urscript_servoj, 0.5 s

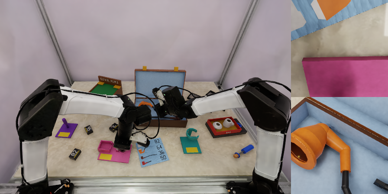R joints 45 113 66 8 12 3, 388 -48 87, 69 41 -60, 55 -83 7, 30. L joints -59 114 80 -63 -5 37, 183 118 48, 2 14 -99, -99 13 0, 47. Camera -172 28 638, 76 -1 -65, -1 -100 1
servoj([0.7842, 1.9725, 1.1596, 0.1482, 0.2111, 0.0592]) # right
rq_move(170) # right
servoj([-1.0340, 1.9855, 1.3968, -1.1075, -0.0813, 0.6472]) # left
rq_move(124) # left

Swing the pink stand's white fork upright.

rq_move(169) # right
rq_move(157) # left
